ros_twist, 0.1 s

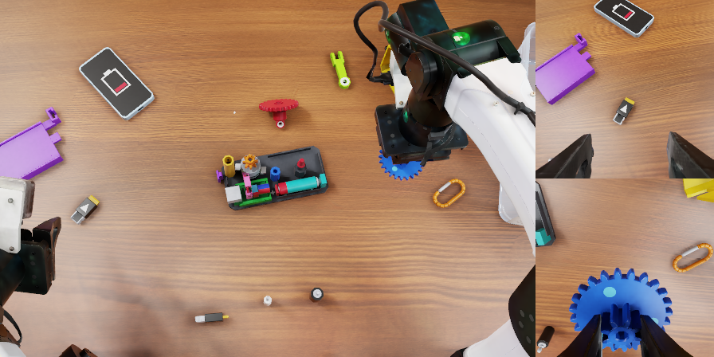R 299 -164 154, -2 0 -100, 9 -100 0, 22. L 200 307 185, 70 -10 -70, -14 -99 0, 43. Camera 19 35 906, 31 -2 -95, -1 -100 1

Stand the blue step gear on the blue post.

right_twist: {linear: {x: 0.018, y: 0.162, z: 0.002}, angular: {x: 0.00, y: -0.02, z: 0.09}}
right_gripper: {position: 0.000}
left_twist: {linear: {x: 0.000, y: 0.000, z: 0.000}, angular: {x: 0.00, y: 0.00, z: 0.00}}
left_gripper: {position: 0.043}
